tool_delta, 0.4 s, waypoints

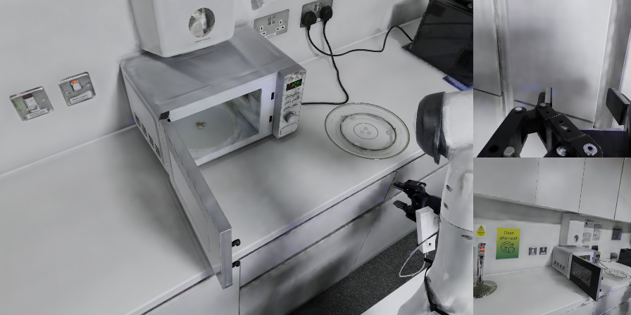R 492 941 729, -48 44 76, -25 -90 36, 63. Camera 869, 0 73 68, 100 0 0

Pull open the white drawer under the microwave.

R493506505498499503499
